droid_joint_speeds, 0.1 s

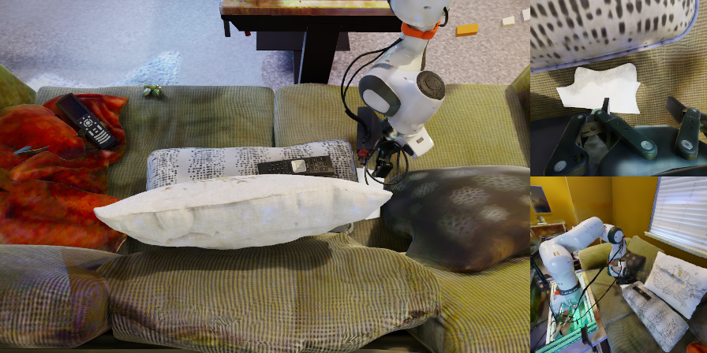R joints 15 68 -2 -109 -36 175 -32, 469 135 53, 0 -8 -100, -99 14 -1, 85. Camera 982 -187 982, -45 0 -89, 0 100 0

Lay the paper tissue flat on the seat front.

[0.00, 0.07, 0.00, 0.06, 0.01, 0.01, -0.01, 0.44]
